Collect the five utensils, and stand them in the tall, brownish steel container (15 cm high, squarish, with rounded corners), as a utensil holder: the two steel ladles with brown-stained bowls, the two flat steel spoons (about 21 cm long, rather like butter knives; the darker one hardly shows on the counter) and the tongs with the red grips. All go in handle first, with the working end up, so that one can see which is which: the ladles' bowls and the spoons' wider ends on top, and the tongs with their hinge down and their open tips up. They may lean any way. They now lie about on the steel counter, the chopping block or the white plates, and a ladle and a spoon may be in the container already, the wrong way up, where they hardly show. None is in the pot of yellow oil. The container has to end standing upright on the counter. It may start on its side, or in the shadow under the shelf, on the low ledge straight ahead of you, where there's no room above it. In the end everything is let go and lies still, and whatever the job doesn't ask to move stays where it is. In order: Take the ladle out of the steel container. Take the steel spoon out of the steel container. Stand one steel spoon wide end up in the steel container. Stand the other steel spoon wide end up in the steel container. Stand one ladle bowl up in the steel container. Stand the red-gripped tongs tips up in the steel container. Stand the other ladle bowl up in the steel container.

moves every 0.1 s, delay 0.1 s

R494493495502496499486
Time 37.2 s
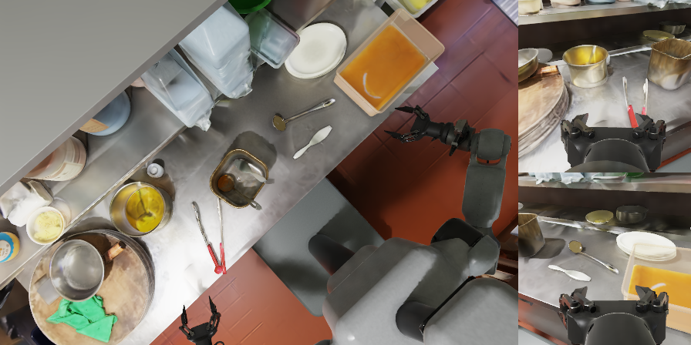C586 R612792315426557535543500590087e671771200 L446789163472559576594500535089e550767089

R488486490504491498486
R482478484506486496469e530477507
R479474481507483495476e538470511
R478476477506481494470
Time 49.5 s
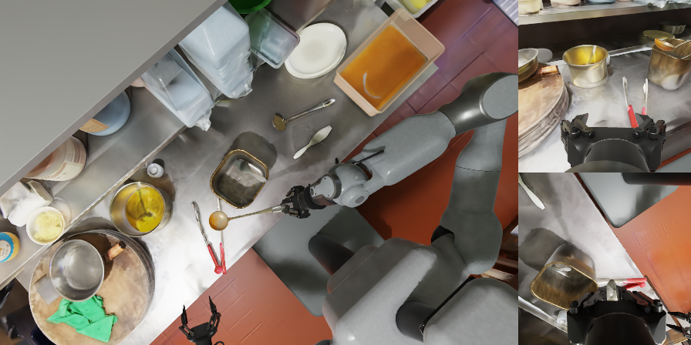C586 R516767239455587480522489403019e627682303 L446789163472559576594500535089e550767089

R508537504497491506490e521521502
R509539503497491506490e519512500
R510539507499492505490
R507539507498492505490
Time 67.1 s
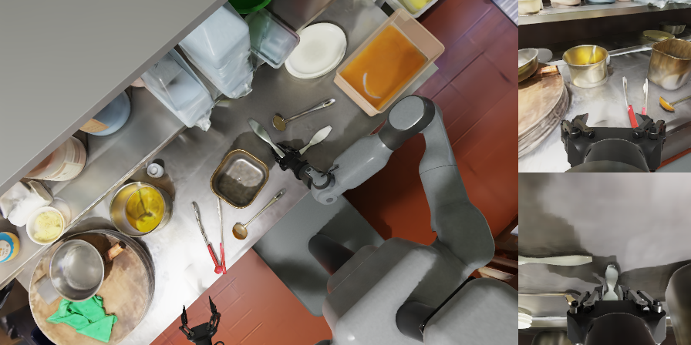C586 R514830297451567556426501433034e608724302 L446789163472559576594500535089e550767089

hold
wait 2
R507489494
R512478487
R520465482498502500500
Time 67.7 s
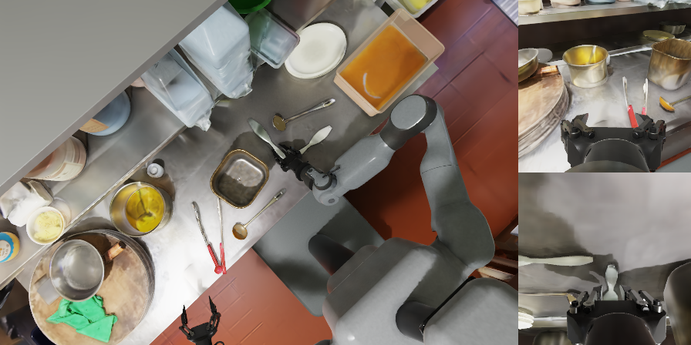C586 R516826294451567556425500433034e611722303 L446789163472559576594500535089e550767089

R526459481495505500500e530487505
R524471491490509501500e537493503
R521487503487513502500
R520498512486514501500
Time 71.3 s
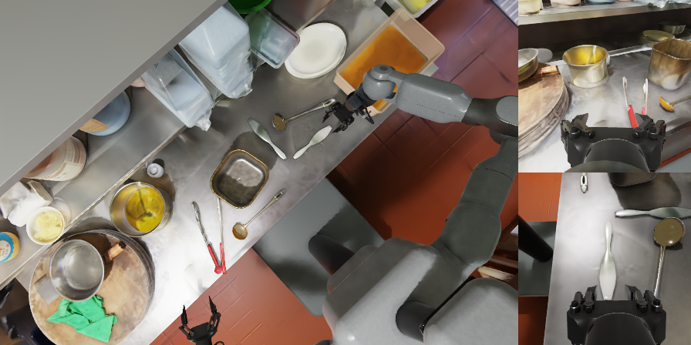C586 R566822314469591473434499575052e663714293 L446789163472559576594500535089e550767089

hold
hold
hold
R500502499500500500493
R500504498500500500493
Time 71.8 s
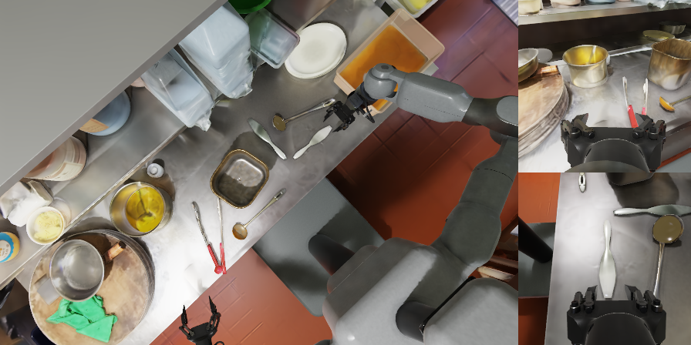C586 R566822314469591473434500575050e663715293 L446789163472559576594500535089e550767089

R499505498500500500495
R499506497
R498507496
R499507496
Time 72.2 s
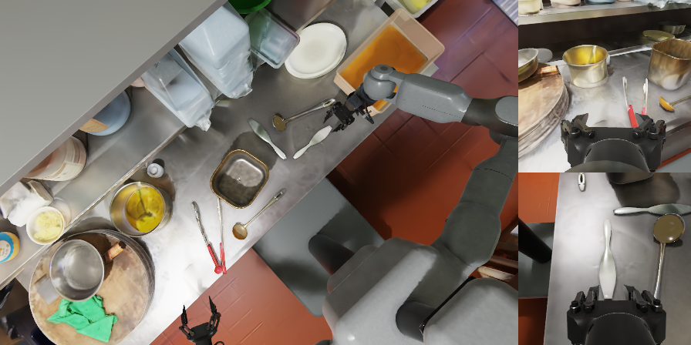C586 R566824314469591473434499575046e663715293 L446789163472559576594500535089e550767089

R499507497
R500507497500501499500
R500505497
R500505497
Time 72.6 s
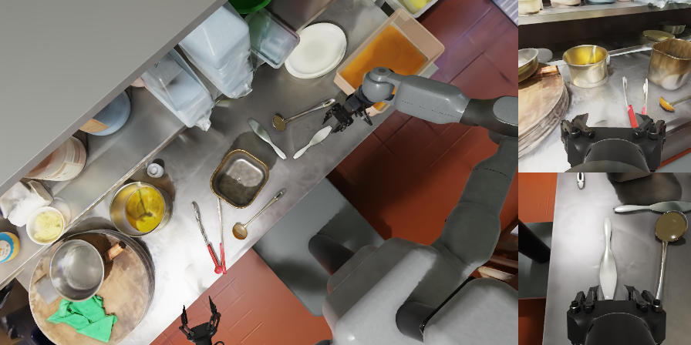C586 R566825313469591474435500576046e662716293 L446789163472559576594500535089e550767089

R499506497
R499507497
R499507497
R500507498
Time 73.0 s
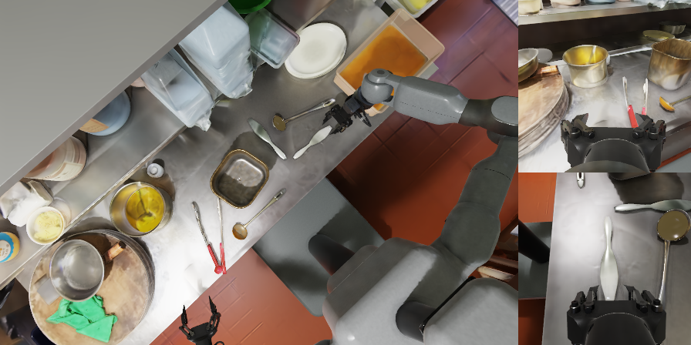C586 R565827313469591474435500576046e662716294 L446789163472559576594500535089e550767089

R500507498
R500507498
R500508498
R500508499
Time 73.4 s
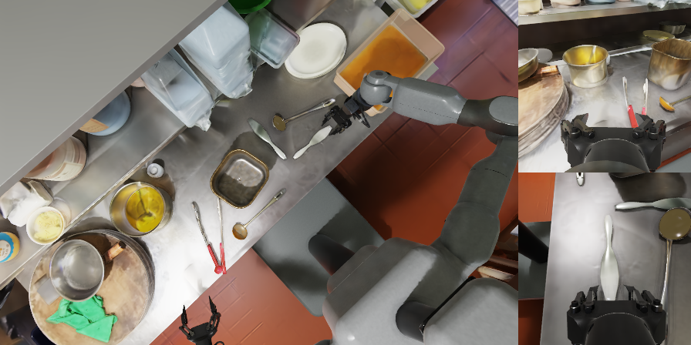C586 R565829312469591474435500576046e661717294 L446789163472559576594500535089e550767089

R500506499
R500506499
R500507499
R500508499
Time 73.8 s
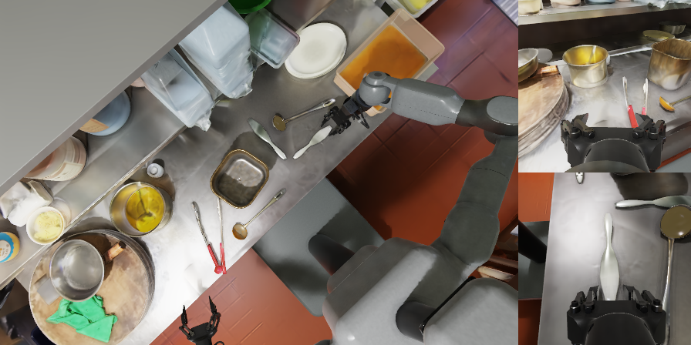C586 R565831312469591474435500576046e660717294 L446789163472559576594500535089e550767089

R500506499
R500500500
hold
hold
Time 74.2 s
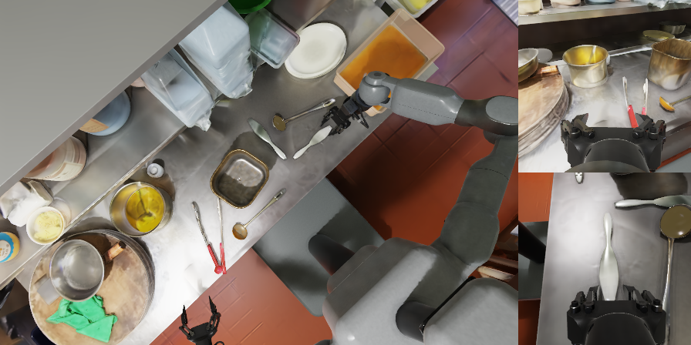C586 R565831312469591473435500576046e660718294 L446789163472559576594500535089e550767089

hold
R500501500500500500460
R500501500500500500460
R499501500500500501465
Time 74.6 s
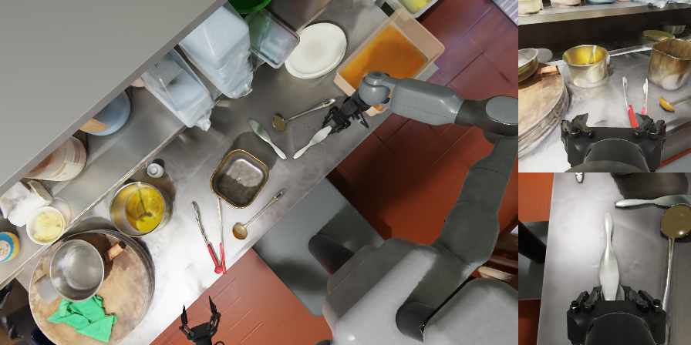C586 R565831312469591473435500576015e660718294 L446789163472559576594500535089e550767089

R499500500500500501485
R500500500500500500486
R501500500500500500486
R501500500500500500486
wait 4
R500486500
R499473499
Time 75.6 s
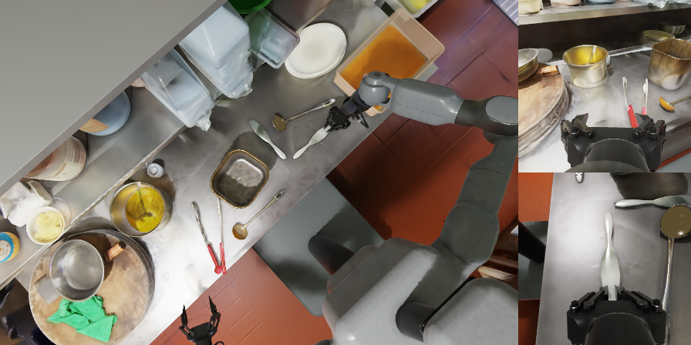C586 R565829311470591473435501576014e661716294 L446789163472559576594500535089e550767089

R491455500502497501490
R485445499504495501490
R475443498506491501490
R470445495507487501490
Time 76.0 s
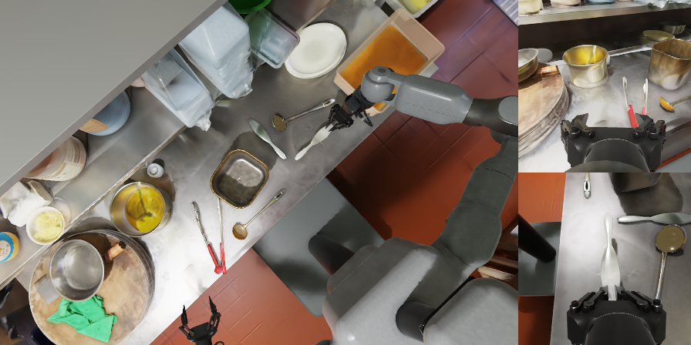C586 R562813310473593474430499571014e662713294 L446789163472559576594500535089e550767089

R465447492508485502490
R462448490509485502490
R462449489509484501490
R461449488510484501490e470481514
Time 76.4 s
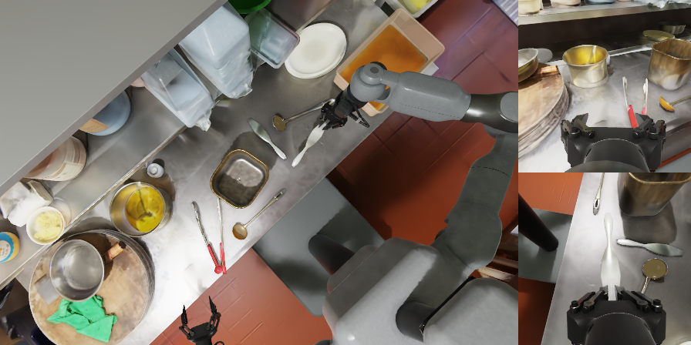C586 R551794307478595479416493555014e655709298 L446789163472559576594500535089e550767089

R460450488511484501490e467475514
R462452488512483500490
R462455488513483500490
R462459486513484501490
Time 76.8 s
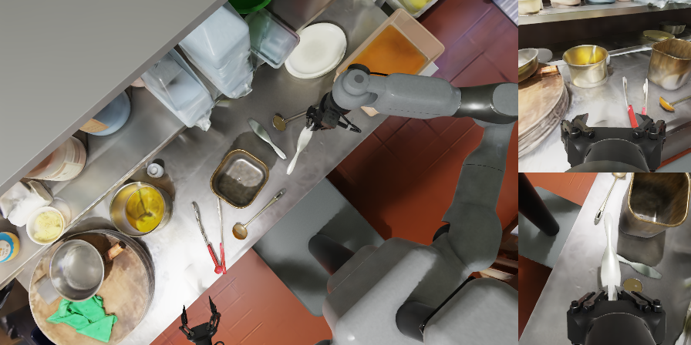C586 R536775302483598492406486531014e640699302 L446789163472559576594500535089e550767089

R461462486513485501490e462463505
R462464486514485500490e462457502
R465467489516485500490
R466470488515486500490
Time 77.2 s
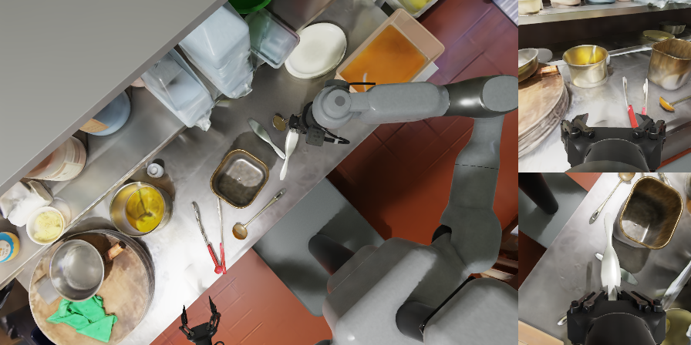C586 R523763299483598506402482511014e628688304 L446789163472559576594500535089e550767089

R467474486515487500490e464460493
R466474486516487500490e465454488
R468472488517487500490
R467472488517488501490
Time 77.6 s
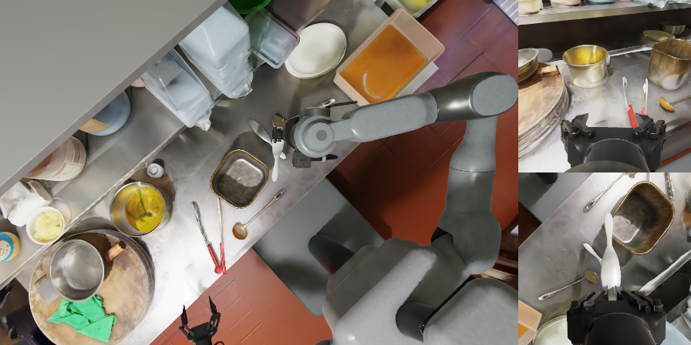C586 R511753294481595523402482491014e614674300 L446789163472559576594500535089e550767089

R468473486517488501490e468458479
R469474485517489501490e469453473
R469471488518489501490
R469472488518489501490
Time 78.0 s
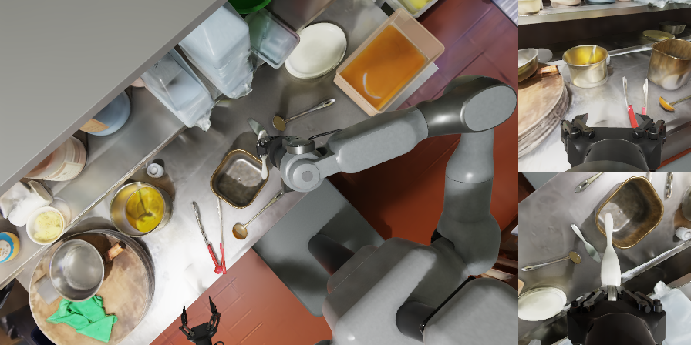C586 R499743290474587541405485472014e602660292 L446789163472559576594500535089e550767089

R469474487517489501490e472463467
R469474487517490501490e473461462
R469470490519491502490
R468472488518491502490
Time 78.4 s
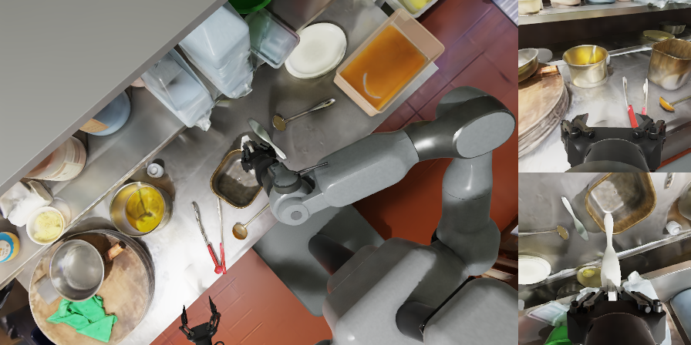C586 R487733286466575557410492457014e592648280 L446789163472559576594500535089e550767089

R469474487517490502490
R469473487518490502490e479481467
R482484491511494501490e487486476
R493493496504498500490
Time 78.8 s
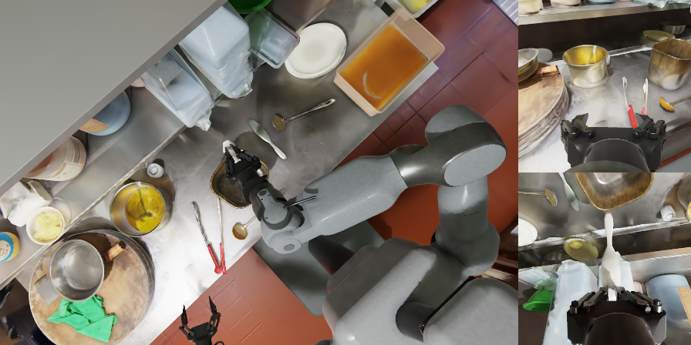C586 R476724282457561567416501446014e585643271 L446789163472559576594500535089e550767089

R499498500
R499498500
R499498499
R499498499
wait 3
R500512500500497501490
R500525499499494502490
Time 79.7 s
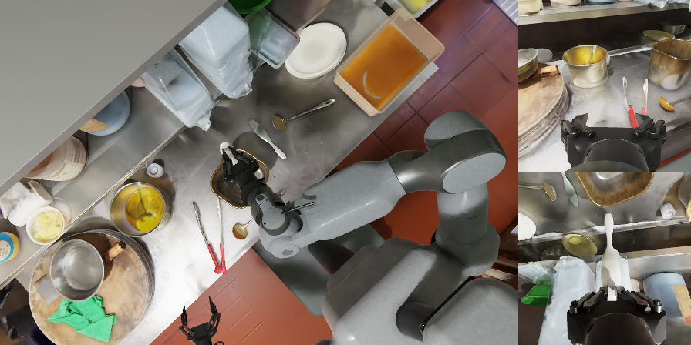C586 R475724281455560567417500444014e584642270 L446789163472559576594500535089e550767089

R504539500499492500490
R504541501499492500490
R504540501498492500490e503525526
R504540501498492501490e503530529
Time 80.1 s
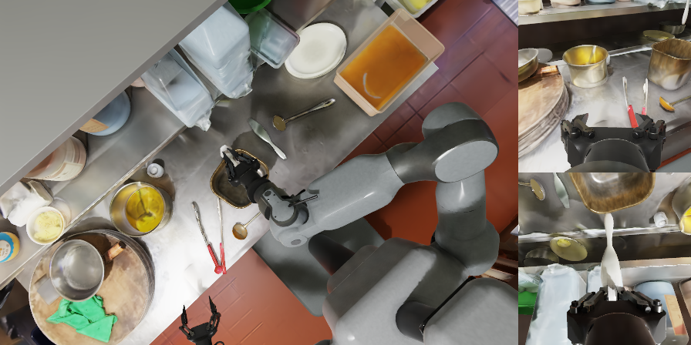C586 R474738281446559560424498435014e584647276 L446789163472559576594500535089e550767089

R505543500497493501490
R506541499498494500490
R505540500499496499490
R503541501e492533517
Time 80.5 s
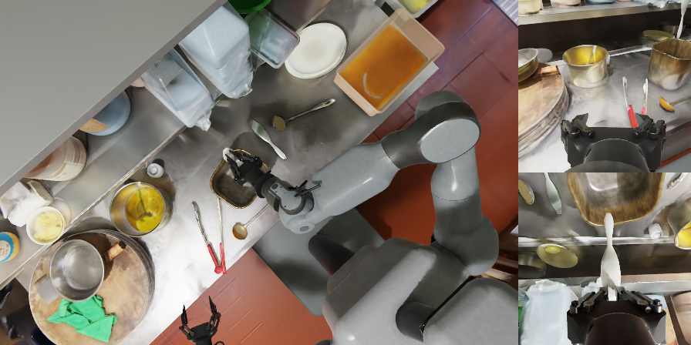C586 R475752282440558554430495428014e584657284 L446789163472559576594500535089e550767089

R503534500e493534518
R503536499
R500536500
R501532500e494530511
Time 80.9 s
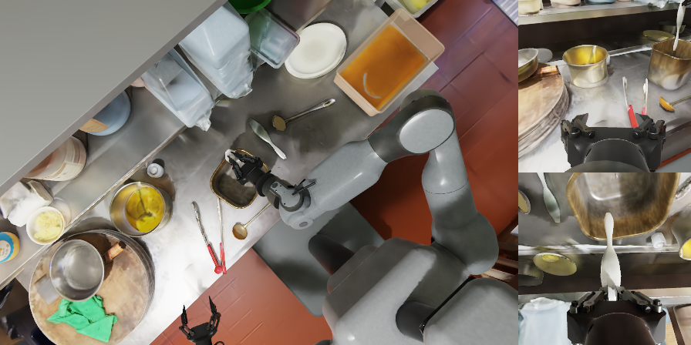C586 R475765282440559554431495428014e581668288 L446789163472559576594500535089e550767089

R501533499e496536513
R501535500
R503531500
R501526500e500530509
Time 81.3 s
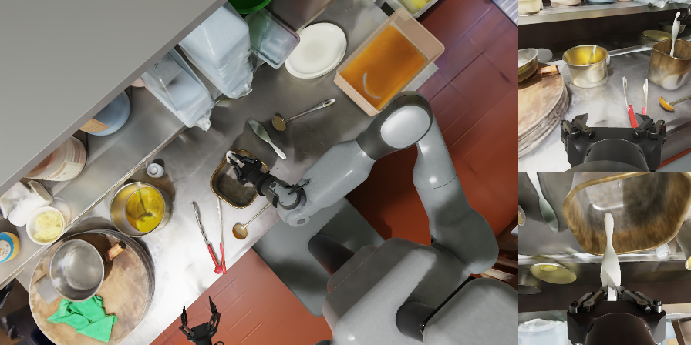C586 R475776282440559554431495428014e578679291 L446789163472559576594500535089e550767089

R499522501e503533511
R502524502
R501516502
R500511501e505520506
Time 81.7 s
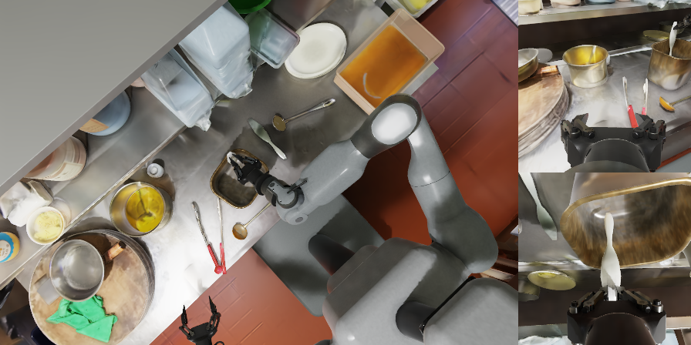C586 R474783283440559554431495428014e578689294 L446789163472559576594500535089e550767089

R500510501e507523507
R502512501
R501509502
R500507501
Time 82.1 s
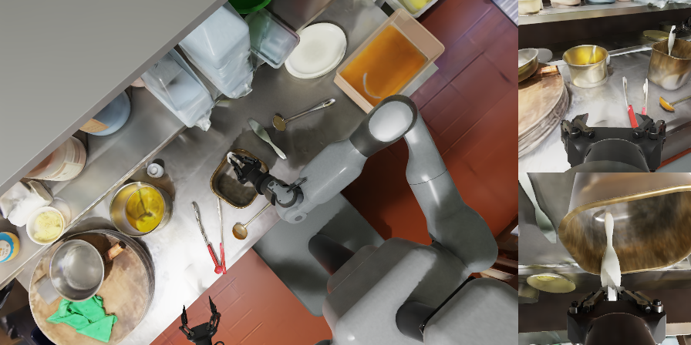C586 R474786283440559554431496428014e579695295 L446789163472559576594500535089e550767089

R500507501e506516505
R500508500e507518505
R502509501
R501505501
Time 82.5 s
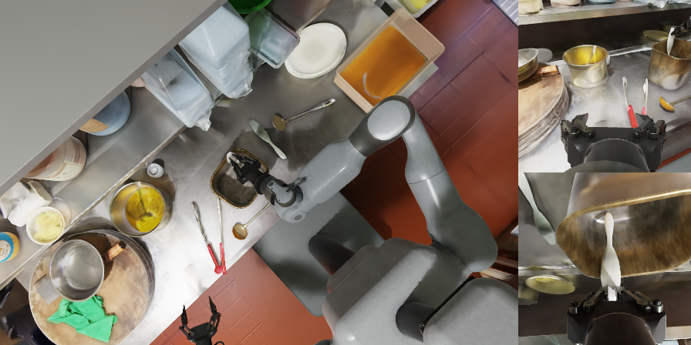C586 R474789283440559554431496428014e580698296 L446789163472559576594500535089e550767089

hold
hold
hold
R500500500500499500522
R500500500500499500522
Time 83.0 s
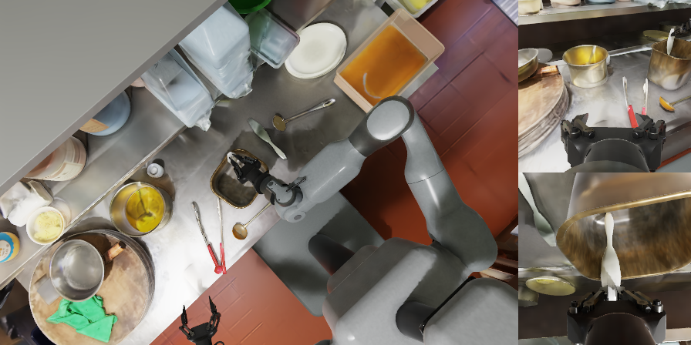C586 R474789284440559554431496428016e580699296 L446789163472559576594500535089e550767089

R501500500500500500518
R501500499500500500505
hold
hold
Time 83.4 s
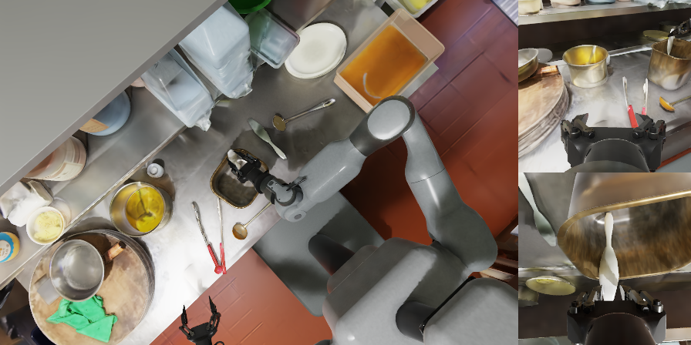C586 R475789283440559554431496428034e581698296 L446789163472559576594500535089e550767089

hold
R506490495
R512480489
R520467488498500499500
R526461490496500497500
R521472508494501494506
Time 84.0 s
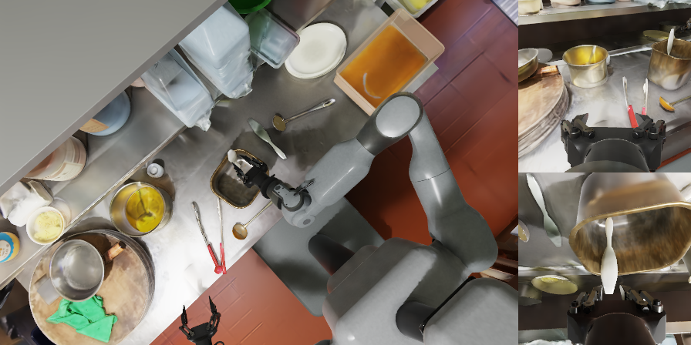C586 R482780279442563552431496428034e585693298 L446789163472559576594500535089e550767089

R514487524491501491506
R508497530492502492519
R503498529494503495516e517491504
R503510527494503494511e511496502
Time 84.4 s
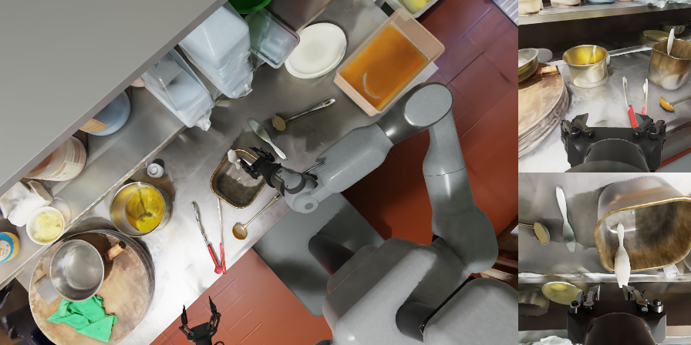C586 R487779287452577543430496428054e596689301 L446789163472559576594500535089e550767089

R505518532493502492500
R506521531493502492500
R506524529494503493500
R505528526493502492500
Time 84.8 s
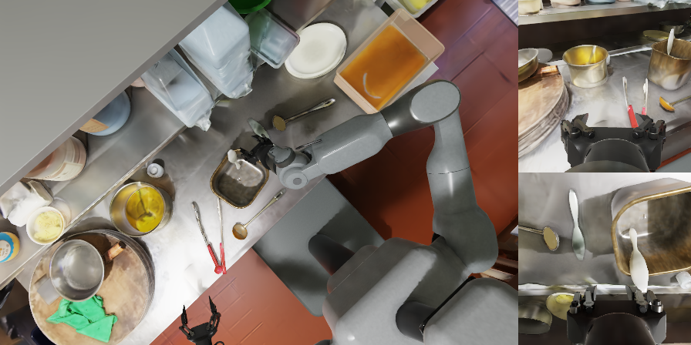C586 R488786296460584536429497429055e598689302 L446789163472559576594500535089e550767089

R506530525493502492500
R505530525494503493500
R505532521494502493500
R504532520495501493500
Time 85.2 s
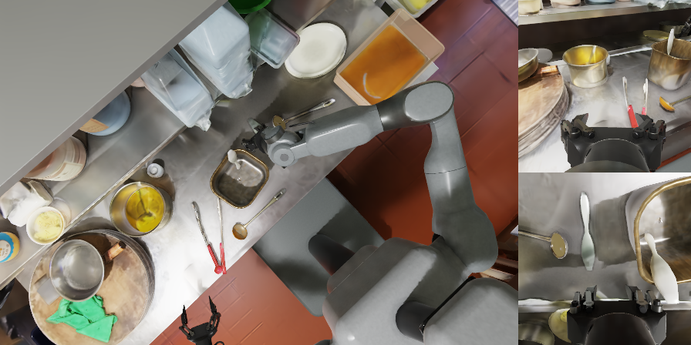C586 R490798305470591528428498431055e597693302 L446789163472559576594500535089e550767089

R504532520495501494500
R504533518495502494500
R505531517495502494500
R502521511497501496500
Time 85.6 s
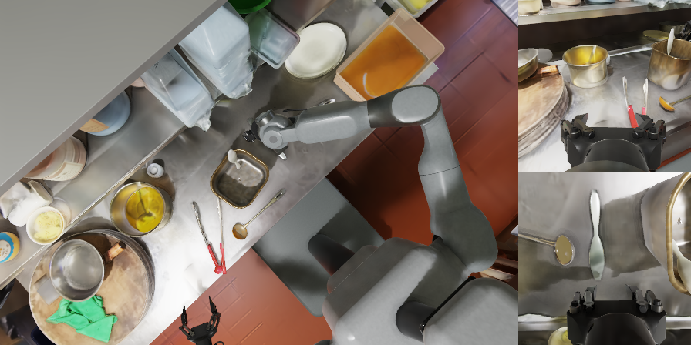C586 R492810312478595522427499432055e593698301 L446789163472559576594500535089e550767089

R501516509498501497500
R501516507497500497500
R502516508498500497500
R502514507498501498500
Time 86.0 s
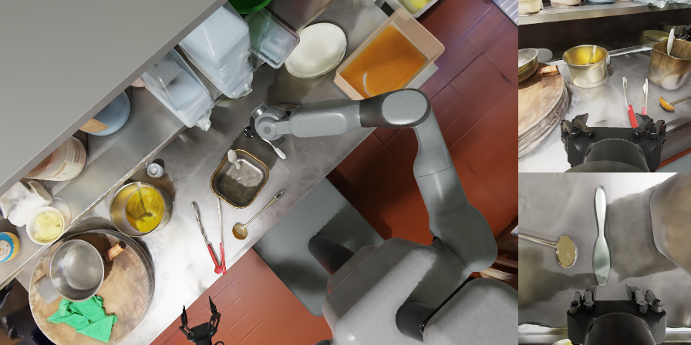C586 R493816315482597519427500432055e590702300 L446789163472559576594500535089e550767089

R501512504
R501509504499500498500e492499497
R502508503e491497496
R500505505500500499500
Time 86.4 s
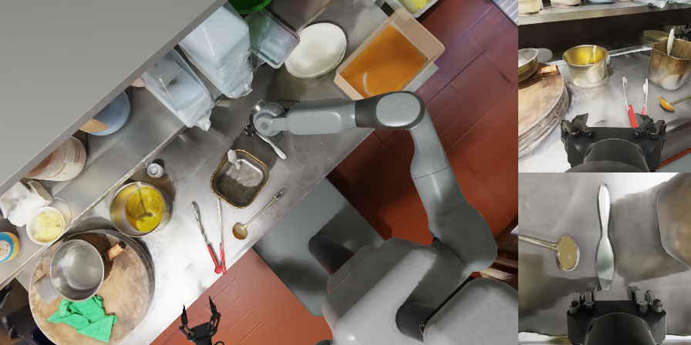C586 R493820316484597517427500432055e588703299 L446789163472559576594500535089e550767089

R500504505
R500504504499501499500
R501506502
R500504502
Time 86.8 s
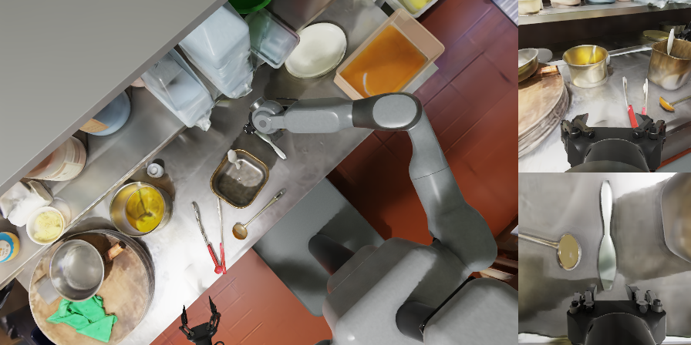C586 R493821318485598516426500433055e586703299 L446789163472559576594500535089e550767089

R500503500e495497498
Re496496498
hold
R499498502
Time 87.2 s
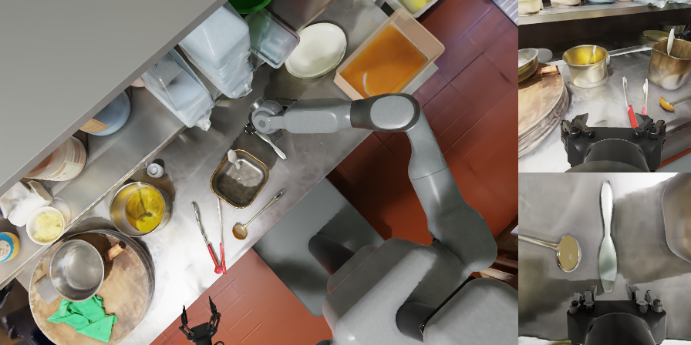C586 R494822318486598516426500433055e585703298 L446789163472559576594500535089e550767089

R499499501
hold
hold
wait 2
R500502501500500499490
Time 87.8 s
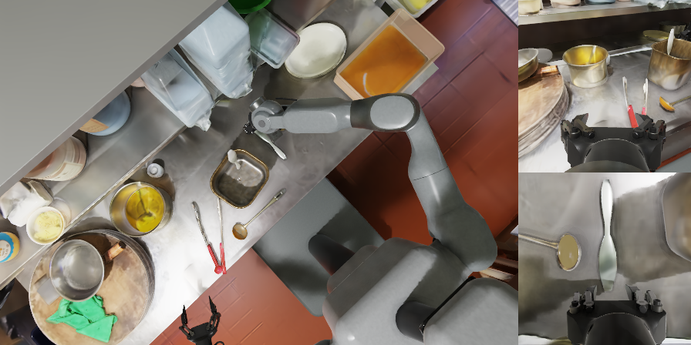C586 R493822318486598516426500433055e585703298 L446789163472559576594500535089e550767089

R500504501500500499490
R501506501500500500493
R502509500
R502509501
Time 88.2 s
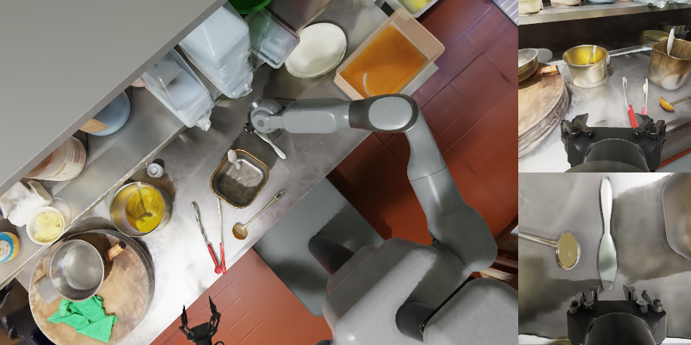C586 R493823318485598516426500433046e584703298 L446789163472559576594500535089e550767089

R503508502
R502507500e494499497
R501508500e493499497
R501505502500499499500
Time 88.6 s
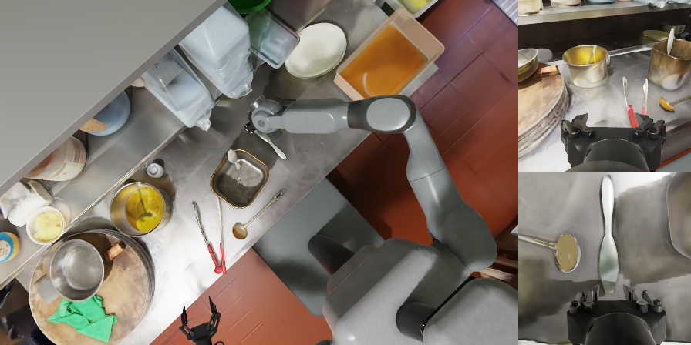C586 R493826319486598516426500433046e583704298 L446789163472559576594500535089e550767089

R500504502
R501506501
R502508499
R502508499
